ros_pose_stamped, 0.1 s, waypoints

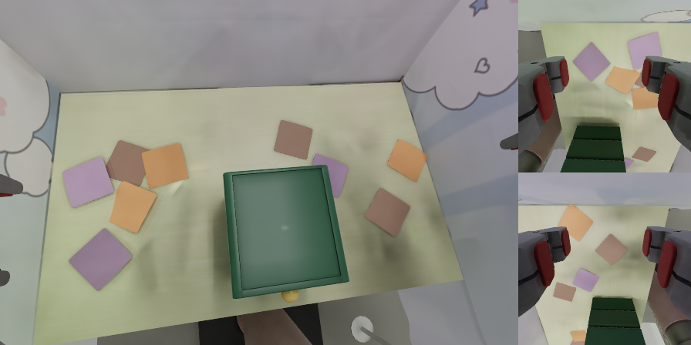R 340 -430 263, 0 0 -100, -100 0 0, 106. L 337 422 230, -2 0 -100, 100 -3 -2, 106. Camera 285 102 629, 26 -14 -95, -11 -99 12
right_pose: {position: {x: 0.3403, y: -0.4297, z: 0.2634}, orientation: {x: 0.707, y: -0.707, z: 0.001, w: 0.001}}
right_gripper: {position: 0.1060}
left_pose: {position: {x: 0.3367, y: 0.4217, z: 0.2300}, orientation: {x: -0.716, y: -0.698, z: 0.008, w: 0.009}}
left_gripper: {position: 0.1060}

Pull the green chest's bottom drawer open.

right_pose: {position: {x: 0.3423, y: -0.4299, z: 0.2634}, orientation: {x: 0.707, y: -0.707, z: 0.001, w: 0.001}}
right_gripper: {position: 0.1030}
